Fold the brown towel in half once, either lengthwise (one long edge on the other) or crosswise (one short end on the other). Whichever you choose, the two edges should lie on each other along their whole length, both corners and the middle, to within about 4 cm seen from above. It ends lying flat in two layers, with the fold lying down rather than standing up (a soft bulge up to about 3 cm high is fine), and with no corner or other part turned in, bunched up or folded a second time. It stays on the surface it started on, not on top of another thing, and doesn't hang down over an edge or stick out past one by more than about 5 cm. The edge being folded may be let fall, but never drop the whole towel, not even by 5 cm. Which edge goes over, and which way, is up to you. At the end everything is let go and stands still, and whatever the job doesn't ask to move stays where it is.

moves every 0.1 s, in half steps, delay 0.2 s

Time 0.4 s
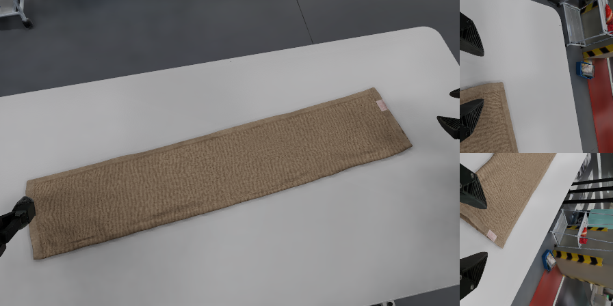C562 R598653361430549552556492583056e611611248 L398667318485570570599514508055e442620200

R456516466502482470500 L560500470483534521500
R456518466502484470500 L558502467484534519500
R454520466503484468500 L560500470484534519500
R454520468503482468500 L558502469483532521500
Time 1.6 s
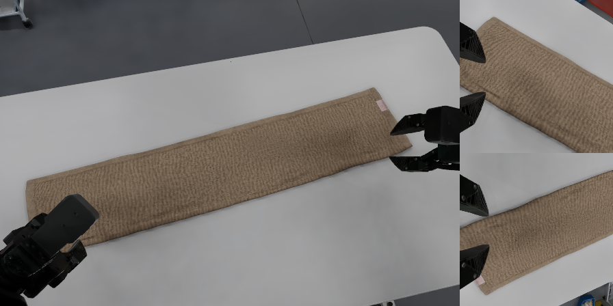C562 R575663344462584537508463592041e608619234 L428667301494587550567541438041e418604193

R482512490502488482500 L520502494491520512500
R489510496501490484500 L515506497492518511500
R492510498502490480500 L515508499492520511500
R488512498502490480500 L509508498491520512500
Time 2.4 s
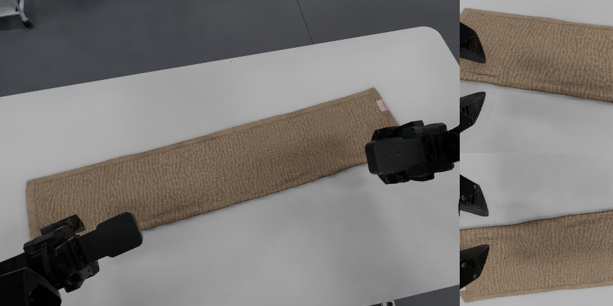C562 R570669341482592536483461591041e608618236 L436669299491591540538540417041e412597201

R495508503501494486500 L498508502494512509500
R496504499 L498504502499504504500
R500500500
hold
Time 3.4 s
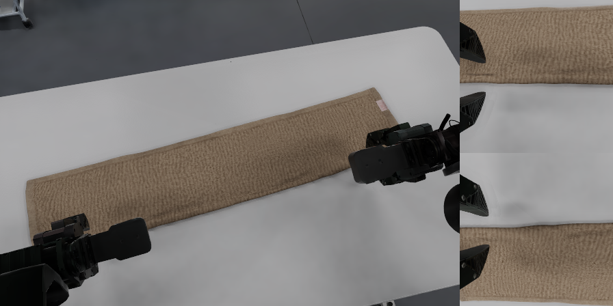C562 R569672341490593535474463589041e607618238 L436671299489592537527538412041e412595204

R495508503502498502500 L500512498
R495512505 L500514502
R497512504 L502514502
R497512504 L504512503
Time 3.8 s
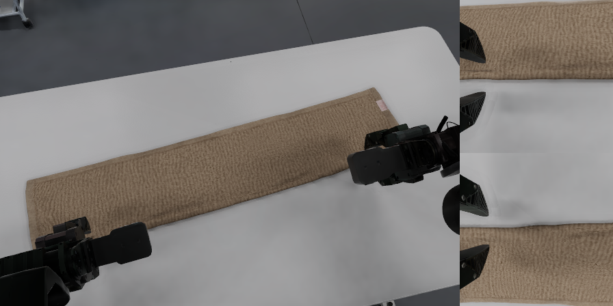C562 R569673342489593536474462589041e607618238 L435673299489593536526538411041e412595203

R495512505 L501514504
R495514505 L501516504
R495514505 L501516504
R494512507 L504516503
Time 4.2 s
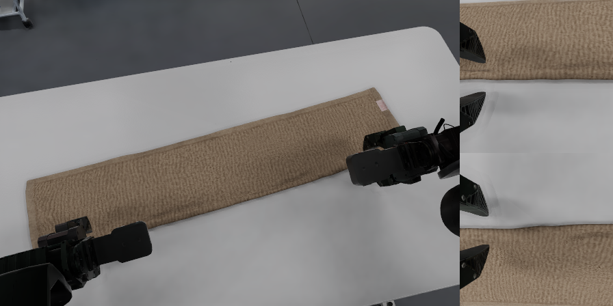C562 R569676343489593536474463589041e607618238 L435676300489593536526538411041e413596204

R495514505 L502518502
R500500500 L500500500
R500500500500500500500 L500500500500500500500
hold
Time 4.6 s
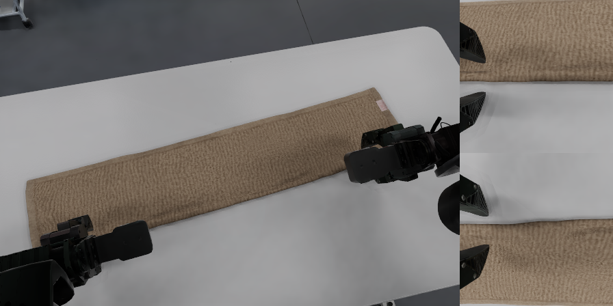C562 R569677345489592537474461588041e606618239 L435678301489592537526538411042e413597204

hold
R498502500500500500460 L502502500500500500460
R498502500500500500460 L502502500500500500460
R498504500500500500468 L502504498500500500469
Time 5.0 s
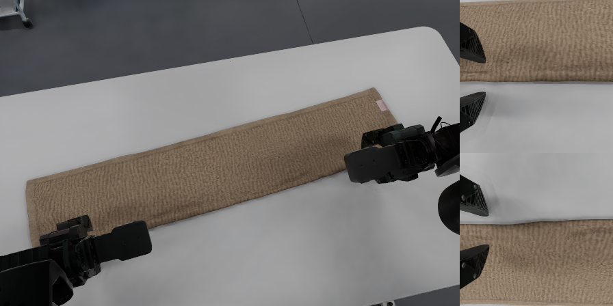C562 R569677345489592537474461589037e606617239 L435677301489592537526538411037e413597204

R500504500500500500488 L502504500500500500489
R500504500500500500492 L502504498500500500492
R500502500500500500492 L500502500500500500492
R500500498500500500492 L500502500500500500492
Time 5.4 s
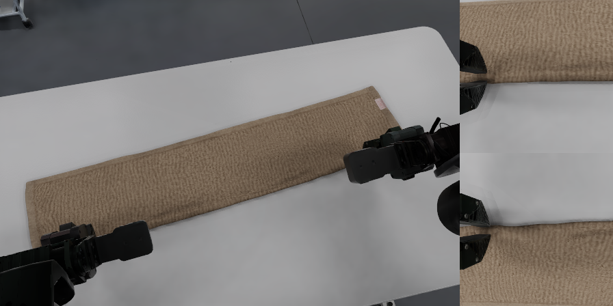C562 R569677345489592537474461589009e606618239 L435678301489592537526538411009e414597204

R500500498
R500474500 L500474500
R500446502 L500446500
R496416518 L496414518
R493402531505500503492 L493400531506500501492
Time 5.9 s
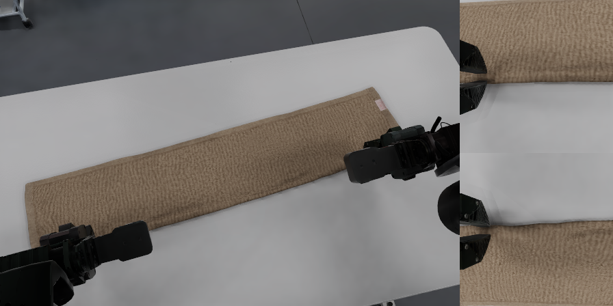C562 R569675344490593536474462589009e606617240 L435676300489593536526537411009e413597204

R488404549507500504492 L487402550510500502492
R486414556508500502492 L486414558508500502492
R482436568508500502492 L479436569508500502492
R479456571506500501492 L476454575508498502492
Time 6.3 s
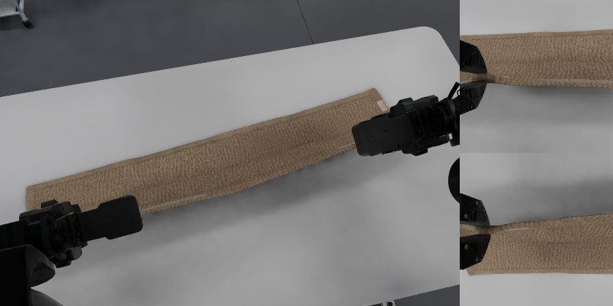C562 R567659349488592538474460588009e605615246 L434660306489592538526539412009e411592208

R485474550 L481474549
R485488552506500501492 L481490551504498501492
R482504564506500501492 L479504563506500501492
R486504548 L481502551
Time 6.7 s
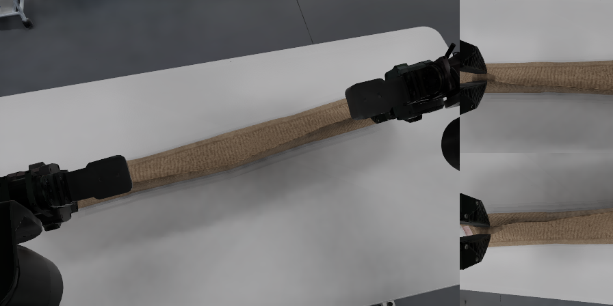C562 R564652361488590541475457587009e601610255 L430653317488591541526542413009e412591214

R486512546504500501492 L482516545
R485530552 L481532551504498501493
R487530540502500500492 L483530541
R489530532 L488536528502500500493
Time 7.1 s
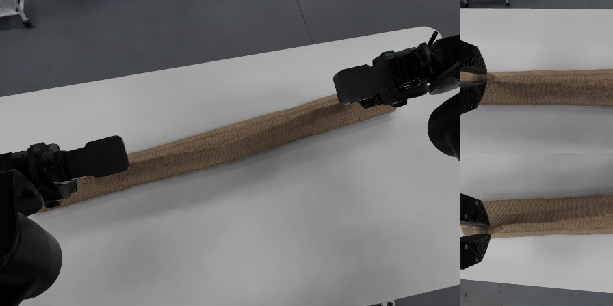C562 R561656371487589543475455586009e596607261 L427656328487589543525545414009e415592219

R492534529504498501492e492482521 L492538529
R493534525e492482519 L493542521
R498524518 L497532514
R497518516 L498524510502500500493
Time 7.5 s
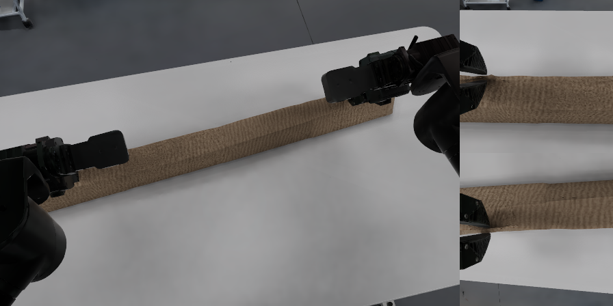C562 R559663377486588545475453585009e593604265 L425663334487588545525547415009e419595223

R496516511502500500492 L496522507
R496514507 L499522504
R498512508 L499518504
R498510508 L500516502
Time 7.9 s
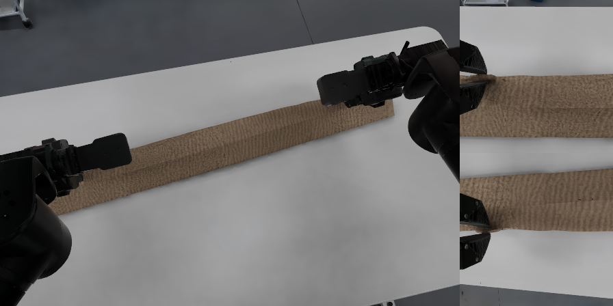C562 R559668379486588545475453585009e591602267 L424668336487588546525548416009e422596224

R498508508 L500516502
R498508508502500500492 L499516504
R498506508e507492506 L500514502
R499502504e507494504 L500508500
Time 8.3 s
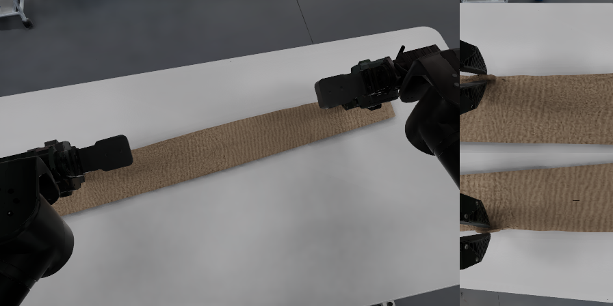C562 R558671380486588545475453584009e589601268 L424671337487588546525548416009e423597225

R503496505 L504502501
R503494505 L504500501
R501494504
R501494504
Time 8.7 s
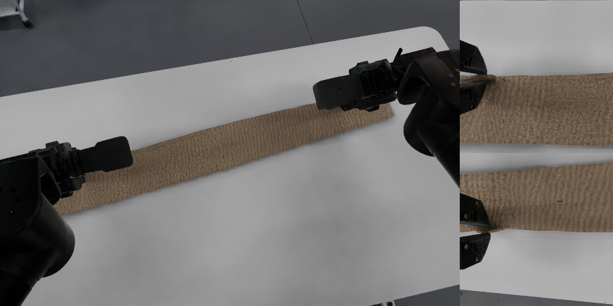C562 R558672380486588545475453584009e590600269 L423672337486588546525548416009e424598226

R501494504
R502496502
hold
hold
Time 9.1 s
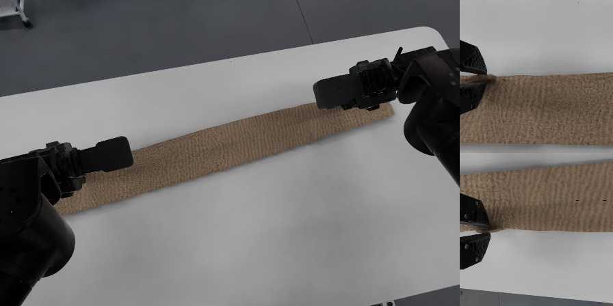C562 R558672381486588546475452584009e590600269 L424672337487588546525548416009e424598226

hold
hold
hold
hold
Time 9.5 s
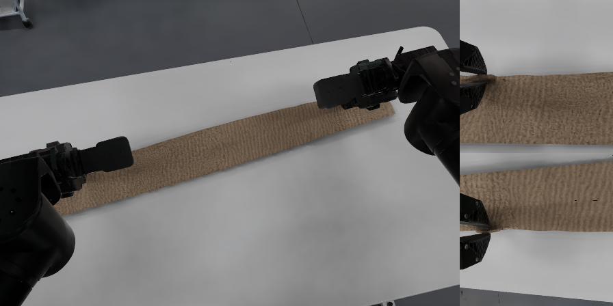C562 R558672381486588546475452584009e590600269 L424672337487588546525548416009e424598226

hold
R500500500500500500520 L500500500502500500521
R500500500500500500520 L500498500502500500521
R498490498500500500536 L500490498500500500537
R499482496500500500527 L497480495500498500526
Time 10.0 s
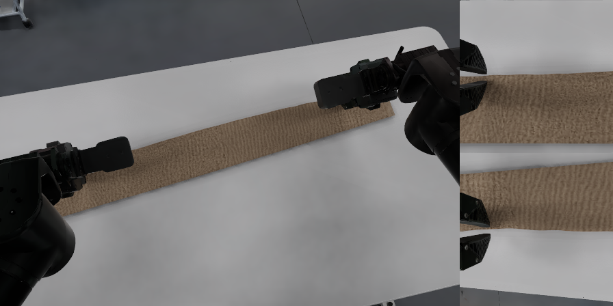C562 R558671381486588546475452584016e590600269 L424672337487588546525548416017e423597225

R505460485502500500518 L501454488502498500517
R510442473500500500507 L504434480502500500506
R515430458 L508422461
R518426444 L514418446
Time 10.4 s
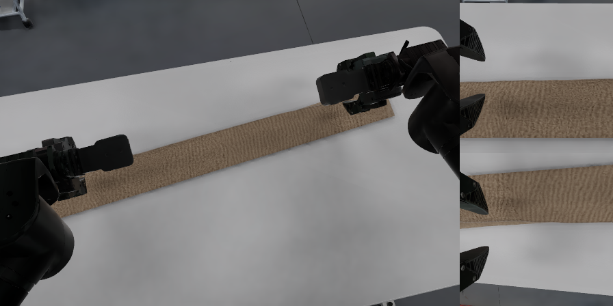C562 R558665379486588546475452584046e593602266 L425667335487588545525547416047e421596224

R512458462 L511450466
R505492487 L506482491
R499506496
R498504498
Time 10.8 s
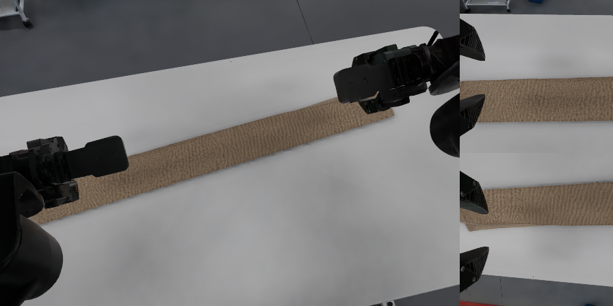C562 R561654372486587546475451584047e601605261 L427655328487588546525548416048e415593218

R498504498
R498504498
hold
hold
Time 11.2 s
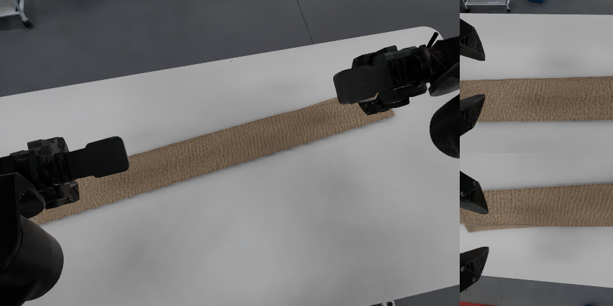C562 R561654371486588546475452584047e601605261 L427655328487588546525548416048e415593218

hold
hold
hold
hold
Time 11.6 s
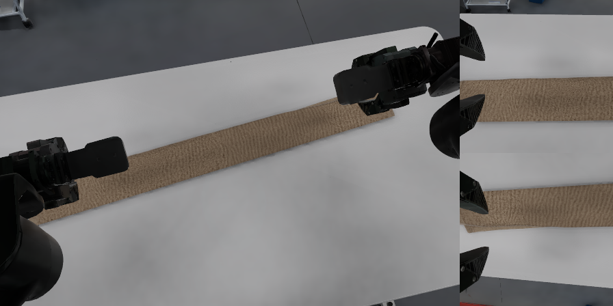C562 R561654371486588546475452584047e601605261 L427655328487588546525548416048e415593218

hold
hold
hold
hold
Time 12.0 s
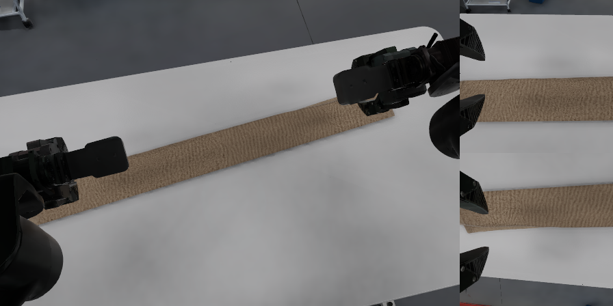C562 R561654371486588546475452584047e601605261 L427655328487588546525548416048e415593218

done
